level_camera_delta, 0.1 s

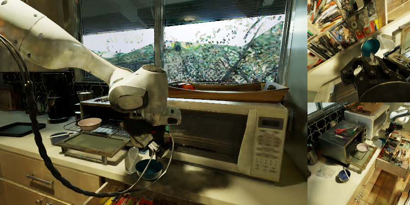R 1 321 610, 0 95 30, -63 -23 74, 33. Camera 437, 0 18 98, 100 1 0

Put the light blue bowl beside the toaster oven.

R508498504500499499499
